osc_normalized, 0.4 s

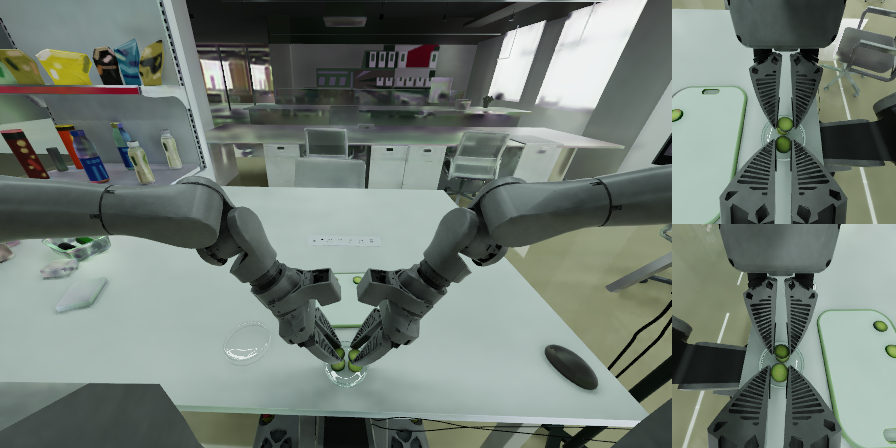R 76 -26 56, -1 47 -88, 100 0 -1, 29. L 79 23 57, 1 -47 -88, -100 -1 0, 26. Base. Camera -240 26 557, 87 -1 -50, -1 -100 1

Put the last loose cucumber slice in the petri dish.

[0.031, -0.001, -0.012, 0.000, -0.016, -0.001, 0.55, -0.005, 0.001, -0.013, 0.004, 0.001, 0.000, 0.59, 0.000, 0.000, 0.000]
